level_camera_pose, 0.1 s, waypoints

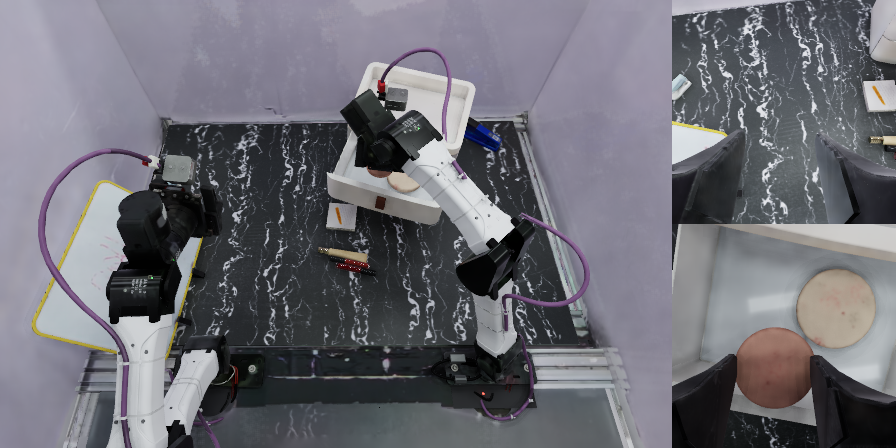R 90 704 566, 10 72 69, 99 0 -15, 53. L -257 652 427, 13 31 94, 99 1 -14, 54. Camera 975, -1 87 50, 100 1 0
R523676392510572569599500485053 L436663357513531594599501486054

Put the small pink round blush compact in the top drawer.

R520682401504570571599506489037 L436663357512531594599500487054
